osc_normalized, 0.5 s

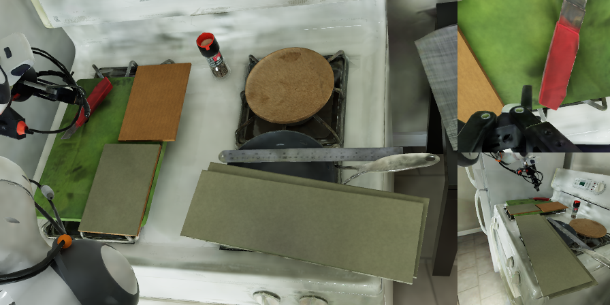R 770 314 140, 33 -18 -93, 48 88 0, 67. Camera 109 -230 901, 50 22 -84, -5 -96 -28

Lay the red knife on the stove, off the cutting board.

[0.063, -0.037, -0.229, 0.000, 0.000, 0.000, -0.51]
